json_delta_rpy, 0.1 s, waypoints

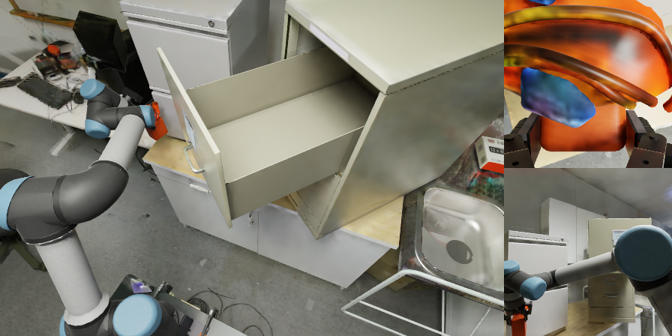R 616 415 241, 41 -18 -89, -25 -96 8, 52. Camera 24 -355 1105, 53 25 -81, 42 -91 -1

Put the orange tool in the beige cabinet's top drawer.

{"arm": {"position": {"x": -16.0, "y": -46.2, "z": 114.9}, "rotation": {"roll": -3.2, "pitch": -1.2, "yaw": 3.4}, "grip": 0.15}}
